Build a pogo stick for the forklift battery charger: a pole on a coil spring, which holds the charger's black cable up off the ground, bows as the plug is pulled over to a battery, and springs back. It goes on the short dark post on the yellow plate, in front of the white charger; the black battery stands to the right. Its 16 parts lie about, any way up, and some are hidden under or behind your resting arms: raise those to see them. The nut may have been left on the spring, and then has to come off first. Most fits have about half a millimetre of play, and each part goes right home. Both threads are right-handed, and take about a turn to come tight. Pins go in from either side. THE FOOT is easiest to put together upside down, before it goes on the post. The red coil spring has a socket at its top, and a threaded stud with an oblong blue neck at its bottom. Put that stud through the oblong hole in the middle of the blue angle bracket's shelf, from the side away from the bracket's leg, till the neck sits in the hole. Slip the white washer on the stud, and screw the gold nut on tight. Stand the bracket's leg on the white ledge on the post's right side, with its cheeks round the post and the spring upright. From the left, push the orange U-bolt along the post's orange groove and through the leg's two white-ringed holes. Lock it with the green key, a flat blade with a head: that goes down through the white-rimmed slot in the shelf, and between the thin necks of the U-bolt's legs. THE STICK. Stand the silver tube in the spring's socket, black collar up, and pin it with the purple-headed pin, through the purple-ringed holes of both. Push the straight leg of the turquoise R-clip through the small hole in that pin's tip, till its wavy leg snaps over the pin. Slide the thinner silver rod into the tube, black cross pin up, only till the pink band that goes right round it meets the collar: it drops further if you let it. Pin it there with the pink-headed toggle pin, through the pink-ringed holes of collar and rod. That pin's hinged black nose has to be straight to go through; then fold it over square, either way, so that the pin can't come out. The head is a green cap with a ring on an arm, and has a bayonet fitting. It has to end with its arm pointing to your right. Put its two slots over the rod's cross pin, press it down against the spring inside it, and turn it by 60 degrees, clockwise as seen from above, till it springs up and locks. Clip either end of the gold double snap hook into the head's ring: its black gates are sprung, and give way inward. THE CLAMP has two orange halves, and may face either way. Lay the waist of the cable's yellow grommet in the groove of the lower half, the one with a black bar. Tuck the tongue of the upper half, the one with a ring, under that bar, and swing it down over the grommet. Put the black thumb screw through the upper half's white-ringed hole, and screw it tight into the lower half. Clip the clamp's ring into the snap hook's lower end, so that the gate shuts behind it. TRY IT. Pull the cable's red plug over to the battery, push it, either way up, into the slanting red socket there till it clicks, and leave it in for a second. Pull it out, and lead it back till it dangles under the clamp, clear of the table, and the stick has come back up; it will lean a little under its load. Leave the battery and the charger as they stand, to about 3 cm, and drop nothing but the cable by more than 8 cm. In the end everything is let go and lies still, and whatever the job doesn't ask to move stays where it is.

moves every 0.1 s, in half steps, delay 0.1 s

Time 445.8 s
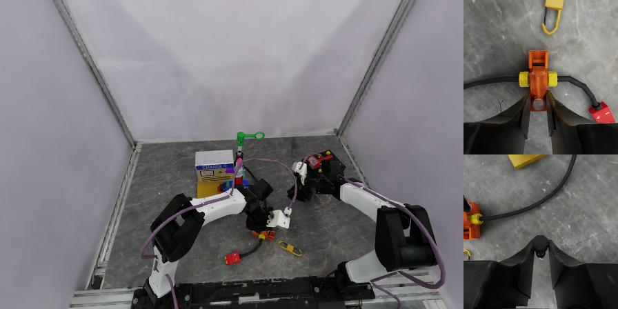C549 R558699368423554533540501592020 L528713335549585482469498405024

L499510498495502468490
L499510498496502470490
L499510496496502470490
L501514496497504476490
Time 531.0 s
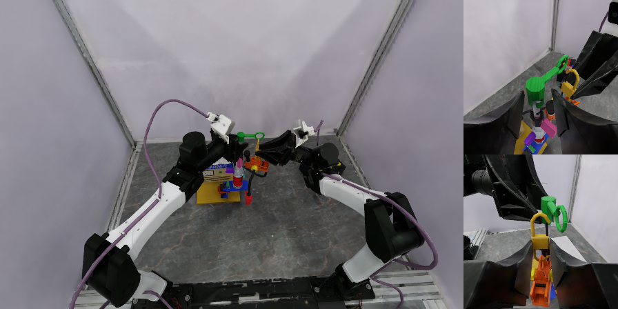C549 R521635373406472517518501598024 L508629380572498569569501428045

hold
L498506501
L498506501
L500506500
L500506500
L500506500
L500506500
L500506500
R503500503 L500506500498500501488
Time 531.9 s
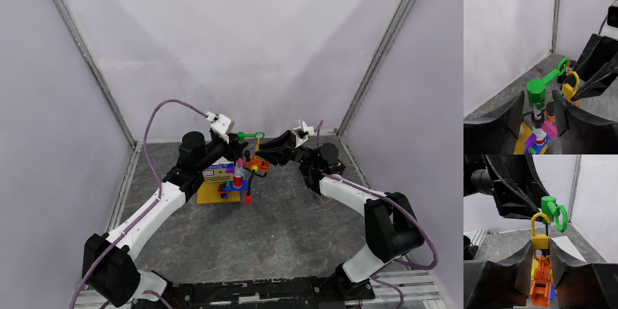C549 R521635373406472517518501598024 L508628380572496569569502428045

R504500505 L500506500498500501488
R506500507 L500506500498500501460
R509498508 L500506500498500501466
R508494506 L500506500498500501478
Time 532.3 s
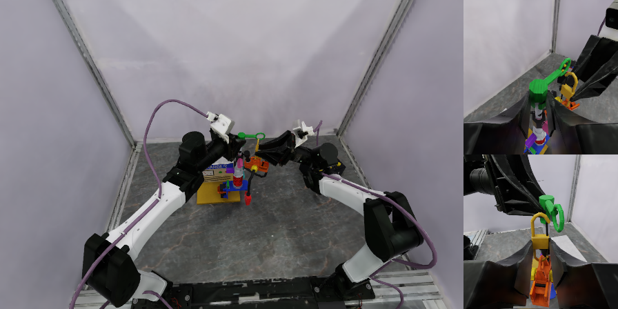C549 R521636374405472518518502598024 L508628380572496569569502428024

R507492504 L500506500498500501477
R507490502 L500506500498500501477
R507490502 L500506500
R507490502 L500506500
R504490501 L500506500
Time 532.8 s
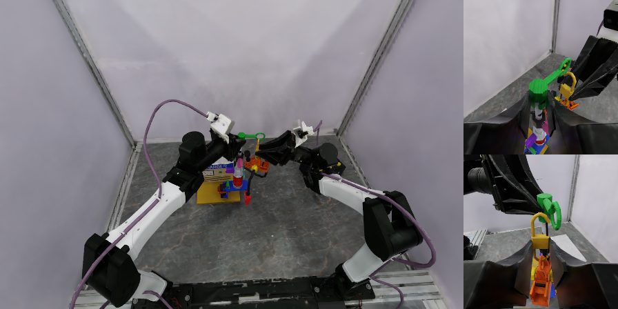C549 R522637375406472518518502598024 L508628380572496569569502428024

R502490499 L500506500
R499492498 L500506500
R499492498 L500506500
R499492498 L500506500
